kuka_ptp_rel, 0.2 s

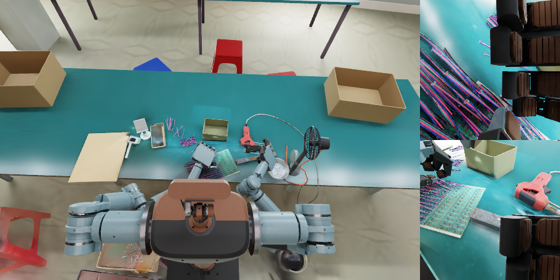R joints 107 -102 46 87 -61 -86 -66, 468 -273 122, 31 75 -58, -46 65 61, 144, tips -79 -43 124, -125 -203 92, -100 -217 86, -14 -82 62, 5 -92 53. L joints -113 -108 -38 35 -58 38 -111, 483 -13 22, 21 28 -94, 98 -6 20, 0, tips -72 86 96, -67 102 100, -38 88 77, -12 83 62, 8 92 54. Camera -156 -18 1219, 53 -1 -85, 0 -100 2

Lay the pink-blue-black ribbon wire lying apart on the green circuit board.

R: GRIP(144.7)
L: PTP_REL {A1 -0.09, A2 0.06, A3 0.10, A4 -0.04, A5 0.03, A6 0.00, A7 -0.21}
